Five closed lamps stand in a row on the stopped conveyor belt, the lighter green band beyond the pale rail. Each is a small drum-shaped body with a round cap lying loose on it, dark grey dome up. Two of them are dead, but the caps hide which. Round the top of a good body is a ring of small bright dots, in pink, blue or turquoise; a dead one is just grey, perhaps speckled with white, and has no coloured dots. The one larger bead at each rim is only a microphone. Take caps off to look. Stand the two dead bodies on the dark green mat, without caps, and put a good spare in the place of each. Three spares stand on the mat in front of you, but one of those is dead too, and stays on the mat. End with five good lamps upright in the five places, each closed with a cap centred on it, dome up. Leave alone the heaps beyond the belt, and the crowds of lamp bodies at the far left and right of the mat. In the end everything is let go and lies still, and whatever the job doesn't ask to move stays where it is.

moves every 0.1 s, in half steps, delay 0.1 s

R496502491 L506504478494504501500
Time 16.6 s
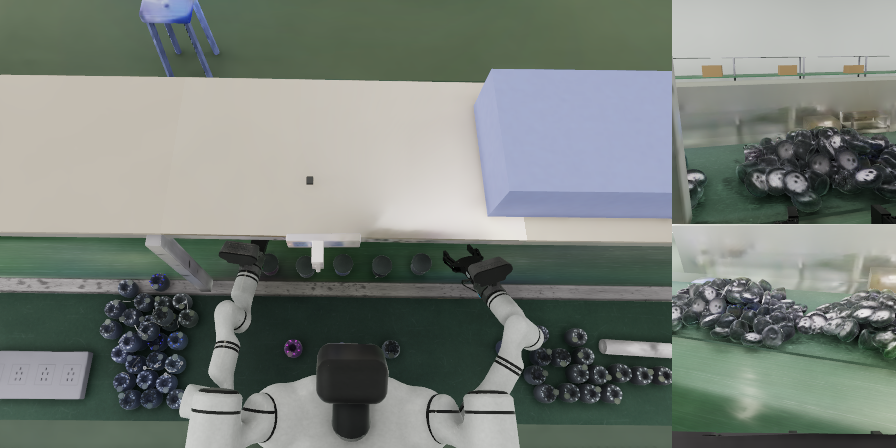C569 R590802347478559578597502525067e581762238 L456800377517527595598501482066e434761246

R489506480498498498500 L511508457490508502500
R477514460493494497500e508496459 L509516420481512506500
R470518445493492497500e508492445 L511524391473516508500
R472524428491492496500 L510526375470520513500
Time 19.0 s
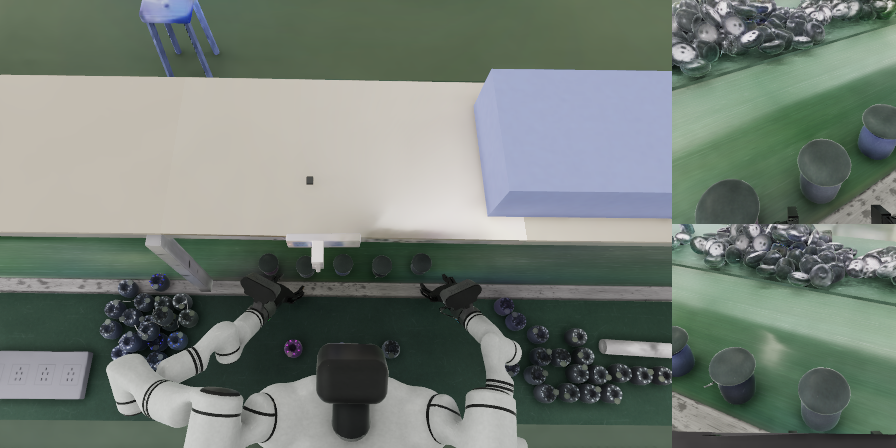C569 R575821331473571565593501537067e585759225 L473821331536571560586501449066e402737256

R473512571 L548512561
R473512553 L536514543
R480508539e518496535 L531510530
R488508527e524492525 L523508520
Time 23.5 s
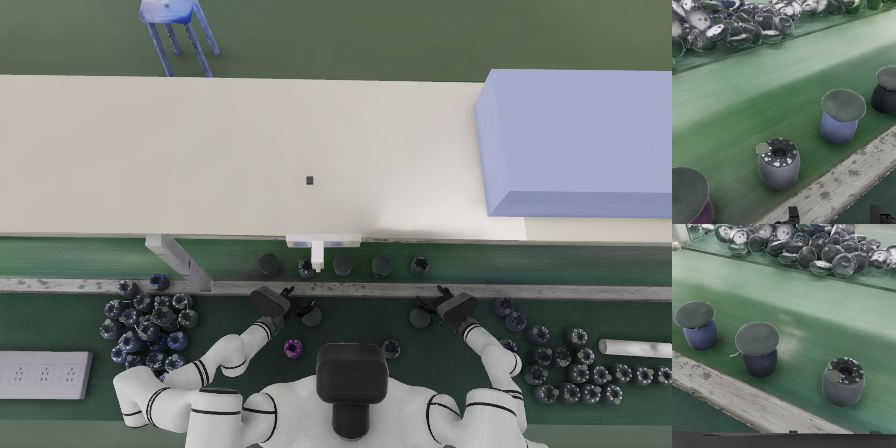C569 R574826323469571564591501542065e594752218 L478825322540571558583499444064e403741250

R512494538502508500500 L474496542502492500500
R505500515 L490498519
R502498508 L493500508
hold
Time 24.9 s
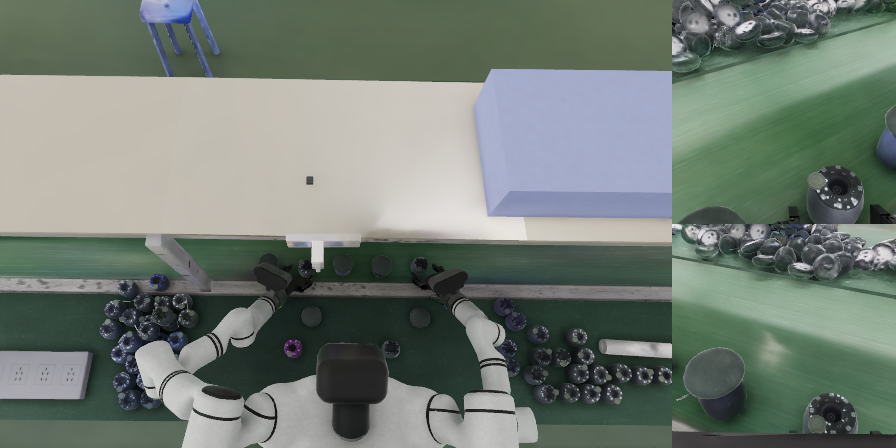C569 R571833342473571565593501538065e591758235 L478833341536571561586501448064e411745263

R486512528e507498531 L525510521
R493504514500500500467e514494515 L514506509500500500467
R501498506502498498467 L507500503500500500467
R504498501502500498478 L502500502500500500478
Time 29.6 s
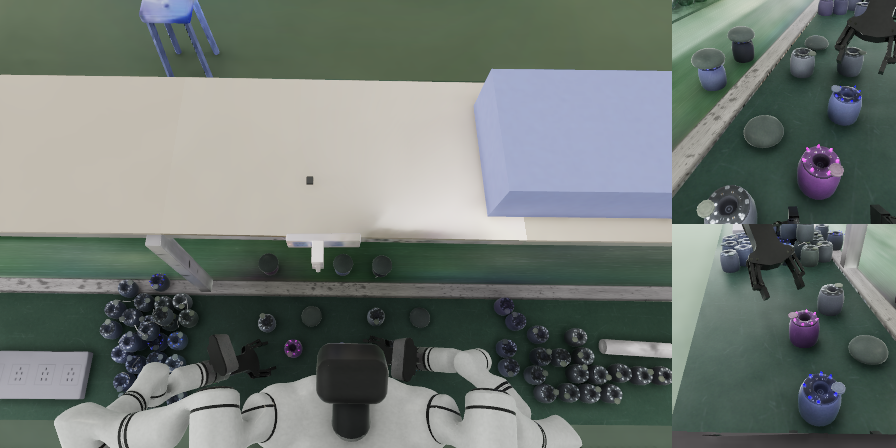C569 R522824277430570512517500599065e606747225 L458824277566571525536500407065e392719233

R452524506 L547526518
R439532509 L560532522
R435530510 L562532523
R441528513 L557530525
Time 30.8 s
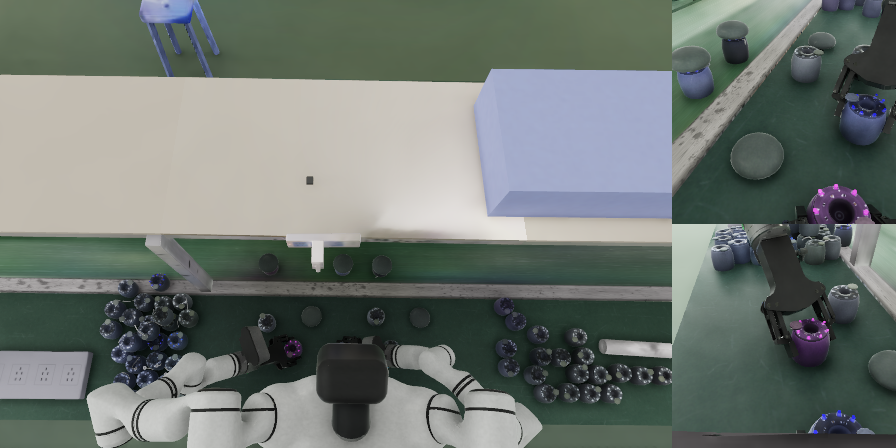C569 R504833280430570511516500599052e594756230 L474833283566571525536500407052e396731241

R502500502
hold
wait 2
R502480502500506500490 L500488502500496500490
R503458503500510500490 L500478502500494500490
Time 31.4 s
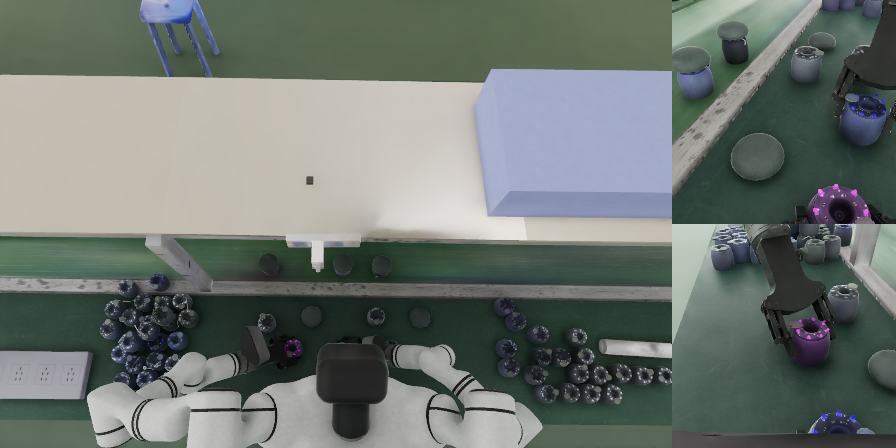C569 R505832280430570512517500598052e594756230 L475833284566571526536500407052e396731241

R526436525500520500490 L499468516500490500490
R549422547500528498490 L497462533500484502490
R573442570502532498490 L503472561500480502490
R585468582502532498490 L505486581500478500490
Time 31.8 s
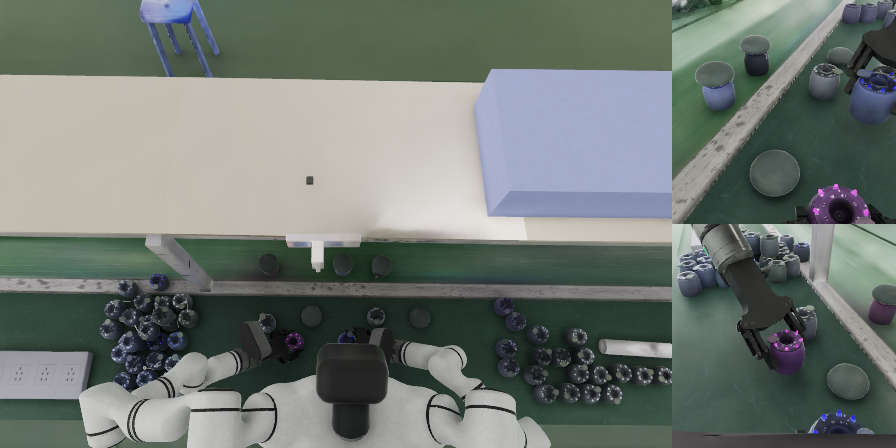C569 R511818288433570524533500594052e596754224 L476826289563571532545500411052e395728242

R595488590500534498490 L510494594502478500490
R591496591500532500490 L518494594502476500490
R592500593500534500490 L518498594500476500490
R590498595500534500490 L518498594500476500490
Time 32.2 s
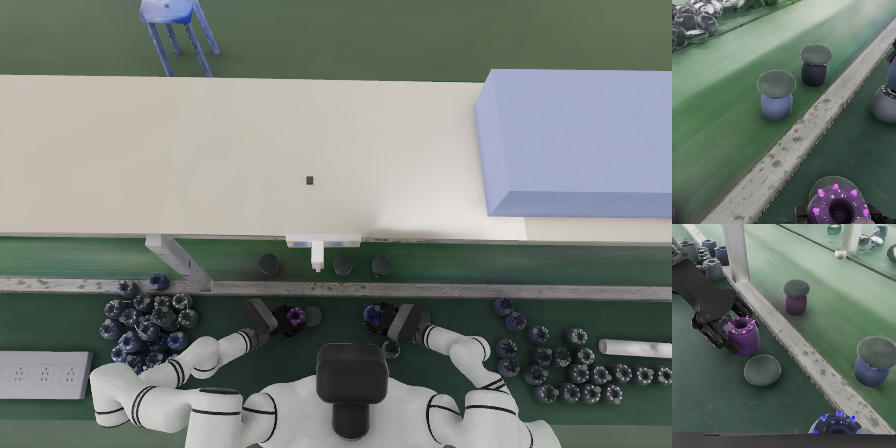C569 R531816307441571539556500583052e599752225 L477825308556571542560500420052e397730251

R590498595500534500490 L516498595502476500490
R590498595500534500490 L518500592502478500490
R588504595500532500490 L518504594502478500490
R588508595502532500490 L518506594502476500490
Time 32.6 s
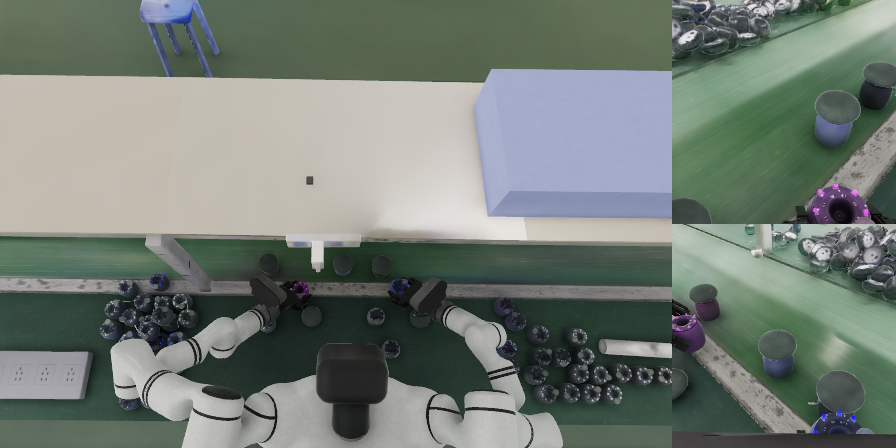C569 R550816327453571553575500566052e600753231 L479826327548571552574500432052e402734263

R581530589502532502490e480518541 L519514578500478500490
R573552582500532502490 L518522566500482498490
R540568551498528502490 L513526542500486498490
R515566532502522500490 L511528522500490498490
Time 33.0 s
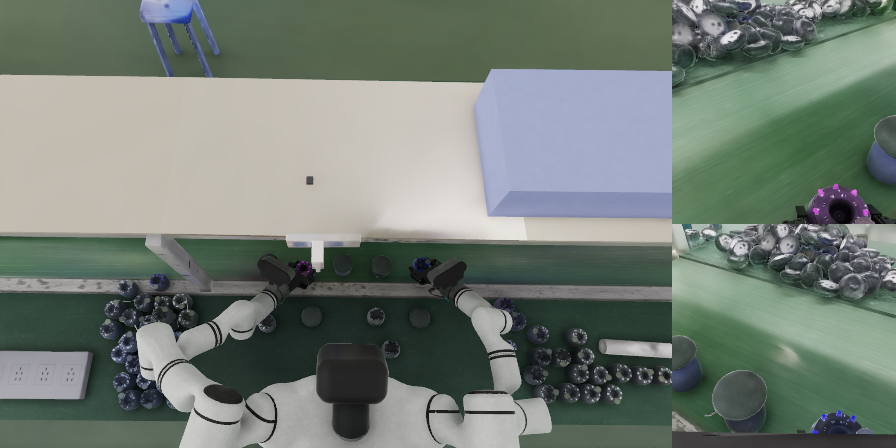C569 R568824344467571562589500546052e597755239 L481830343539571559583500444052e411740271

R498552511500514502490 L510524506
R495530505500508502490 L504516501500496500490
R495514503500502502515 L504510499500498500515
R496508501500500500515 L502506500500498500515
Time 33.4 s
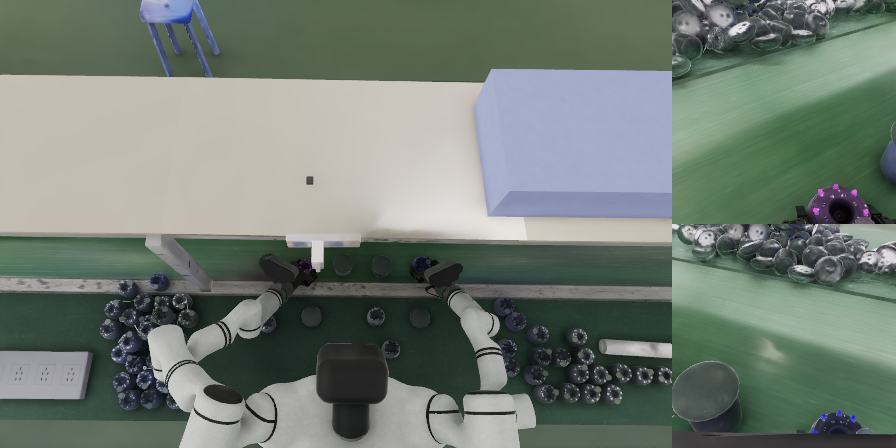C569 R570834346473571565593500538053e592758241 L482834345537571560585500448052e415744270

R497502503500500500512 L500502500500500500512
Re509496502
Re508496500
hold
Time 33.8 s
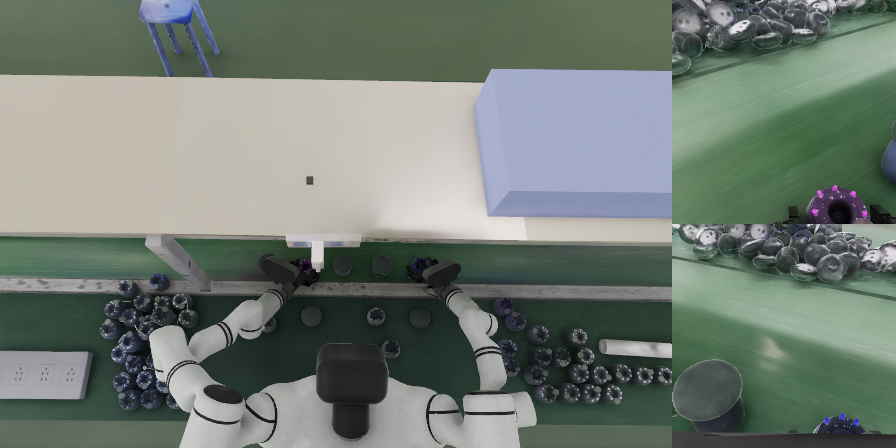C569 R569834346473571565592501538065e592758241 L483835345537571560586500448065e415744270

hold
hold
hold
R498480498 L500480500
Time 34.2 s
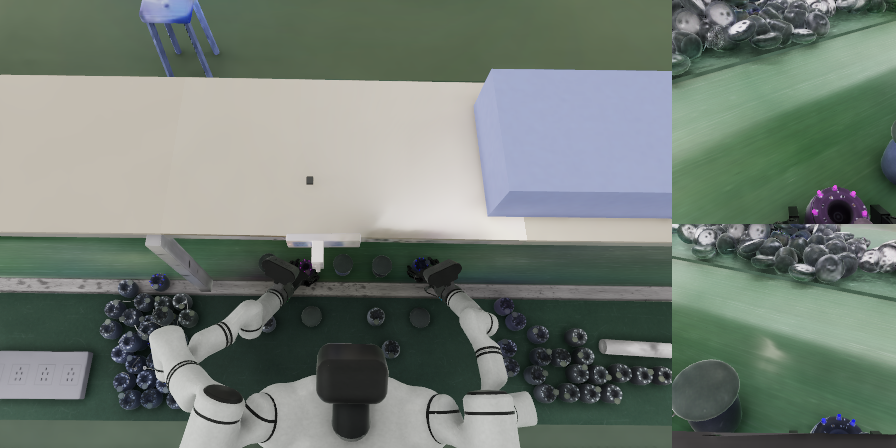C569 R569834346473571565592500538065e593758241 L483835345537571560585500448065e415744270

R500460498500496500500 L500460500500504500500
R507444486502492500500 L497434495502508500500
R511438473500492498500 L489420488500508502500
R514464440500492498500 L488444462500508502500
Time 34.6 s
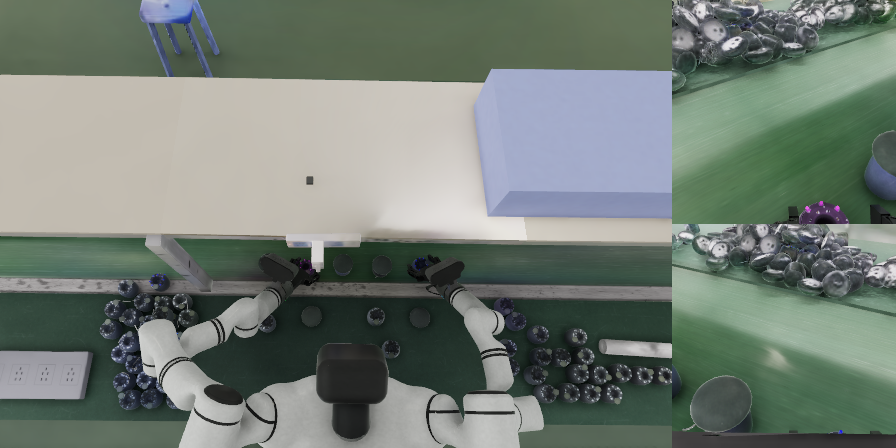C569 R568825345470570565591501542065e595756238 L484825343540571558583499444065e410738272

R514490415500490498500 L484474444502508502500
R518508384496490501500 L482498406500508502500
R518502375498488500500 L483502383498510502500
R521510369496490501500 L482512371498512500500
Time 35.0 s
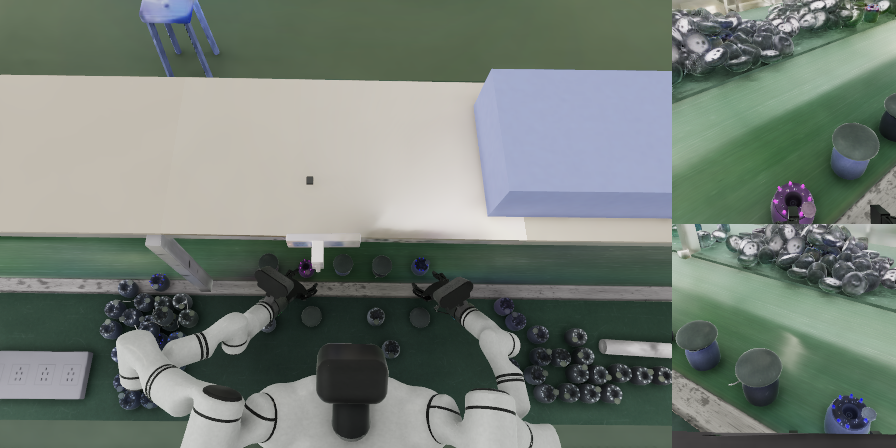C569 R569821327464570562586499550065e599751224 L482819328544570556579500438065e402733263

R519512371498490500500 L481516375500512500500
R516522384496492501500 L486534388498510500500
R513528401497494503500 L490546408498510500500
R508532441498494502500 L495546448498506498500
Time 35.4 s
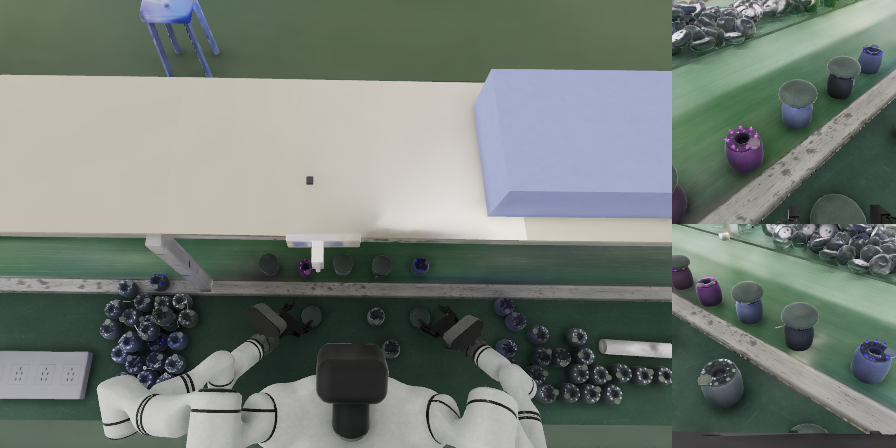C569 R572825303459570558581499558065e599743207 L479824304548571552572501431065e399734243

R504534472 L502538479500504498500
R497516497e487514505 L504518499
R496504501 L506504499
L503496503
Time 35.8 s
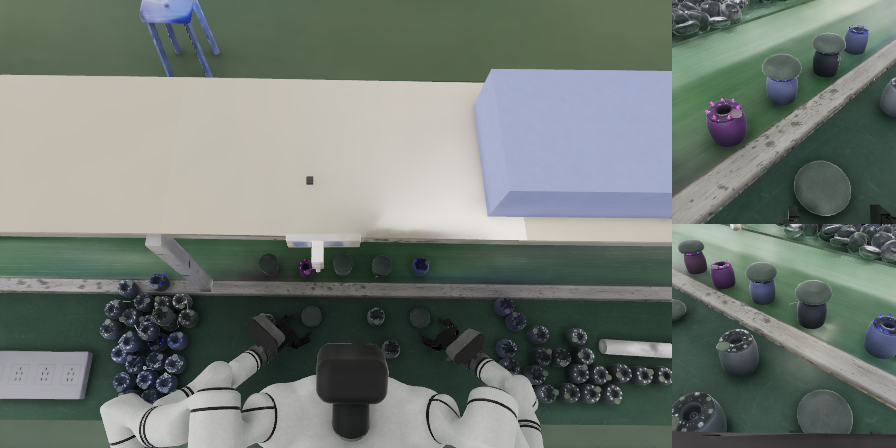C569 R573830297458571557580500560065e597743205 L479830299550571550570500429065e401737236

L500498502
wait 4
R485500518 L520500516
R471500537 L536500535
R467510544 L539510539
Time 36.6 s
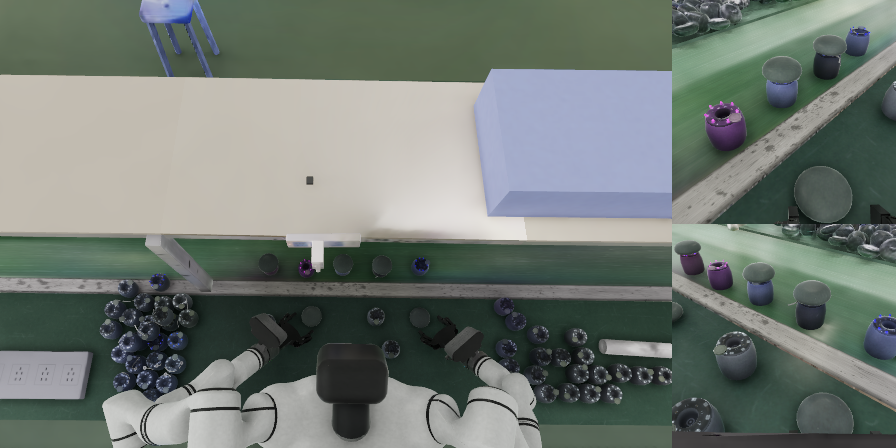C569 R571830299458571557581501559065e597744206 L481830302550571550570500429065e402739239

R472524539 L532526534
R479528525 L523532520
R487526515 L517526513
R495514507500498500477 L507514505498500500477
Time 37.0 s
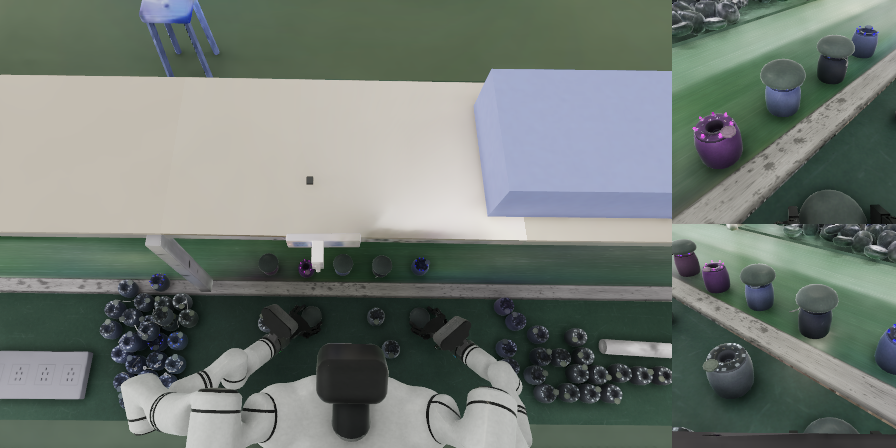C569 R567835306458571557580500560065e596749212 L486835307550571550570501429065e406744246

R497502503500500500477 L502502502500500500477
R498498500500500500482 L500500500500500500483
R500500498500500500482 L498502500500498500483
R500500498500500500482 L498500500500500500483
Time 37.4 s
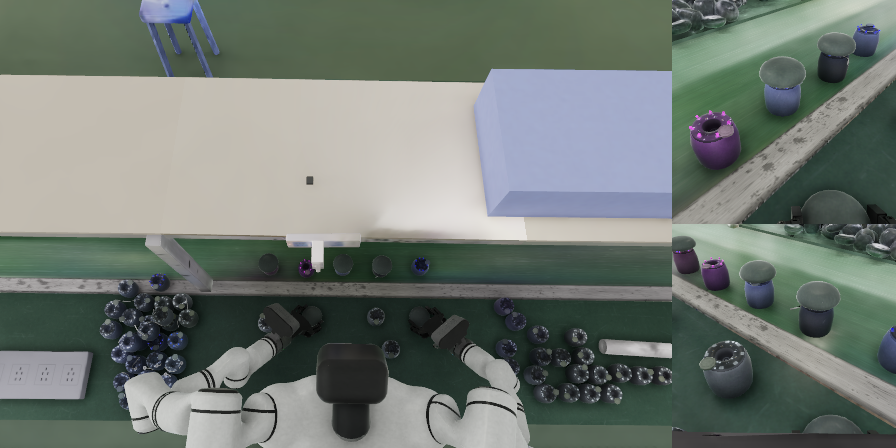C569 R566835306458571557580500560061e595750213 L487836308550571550570500429059e407745246

hold
hold
hold
hold
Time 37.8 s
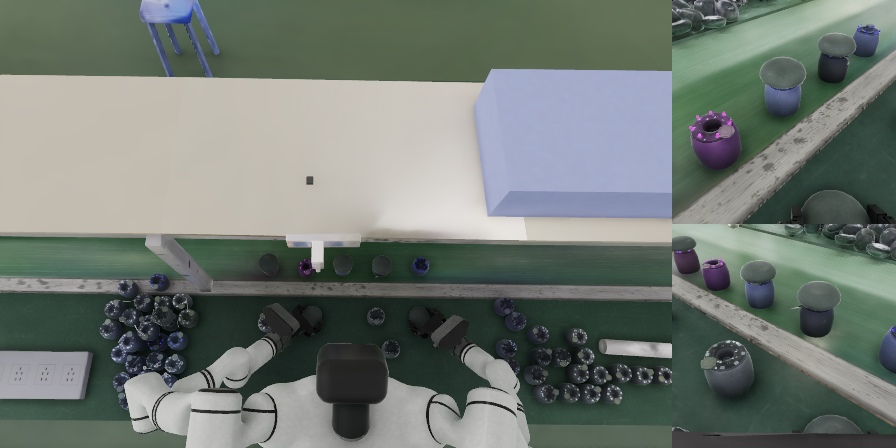C569 R566835306458571557580500560061e596749213 L487836308550571550570500429059e407744246

R500482502500502500490 L500482500500496500490
R501462506500506500490 L498464502500494500490
R507442531500510500490 L496444529500490500490
R510430555500512498490 L488432556500486502490
R512444594503512495490 L487444589500486502490
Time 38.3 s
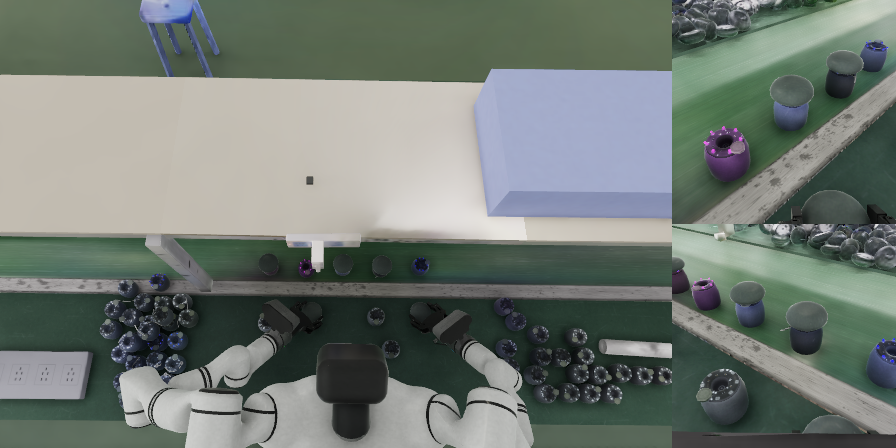C569 R566826311460570559584503554061e597748213 L487827311548571553575499433059e405741251

R511468614503514495490 L483466610500484502490
R504484624502514498490 L483484620502484502490
R500494623502512500490 L490494613502484500490
R498504597502510500490 L496504587502488500490
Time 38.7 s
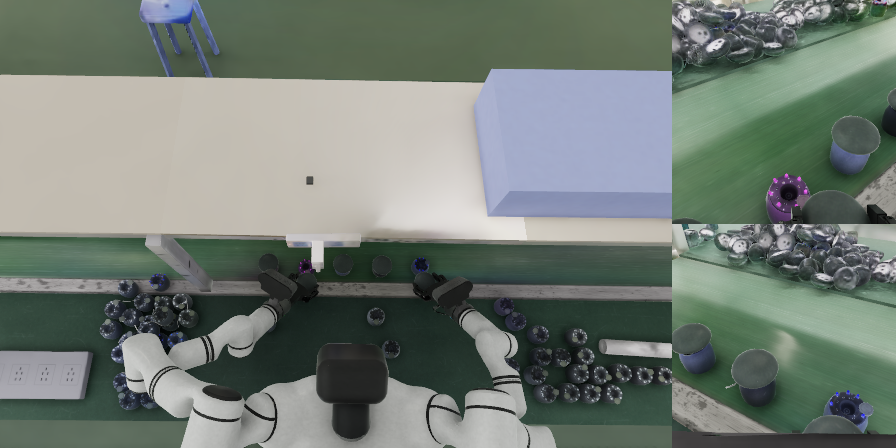C569 R570821333469571563590501543061e597754226 L483821333540571558582500443059e406737266

R496508575502508500490 L503508563500492498490
R496514540 L505514532
R496514519502504502490 L507512515
R499514504 L508512500
